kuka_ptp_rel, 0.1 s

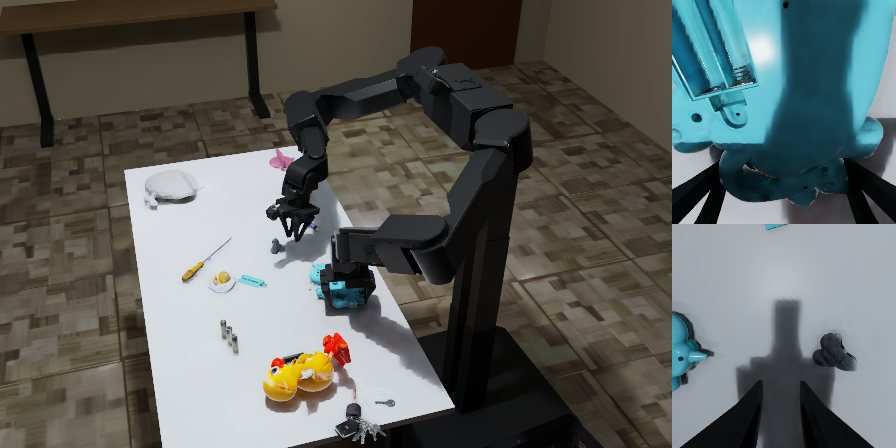R joints -64 26 87 -104 -68 -49 74, 428 -58 68, 18 10 -98, 49 -87 1, 27. L joints 75 -40 -106 98 55 -38 -61, 364 176 18, -1 1 -100, -97 24 1, 82. Camera 857 1492 1202, -27 -78 -56, -94 33 0

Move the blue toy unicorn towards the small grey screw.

R: PTP_REL {A1 -0.72, A2 -0.30, A3 2.01, A4 -2.41, A5 -1.59, A6 -4.05, A7 -1.21}
R: GRIP(27.6)
L: PTP_REL {A1 -0.01, A2 -0.05, A3 0.00, A4 0.03, A5 0.02, A6 -0.01, A7 0.03}
L: GRIP(68.8)
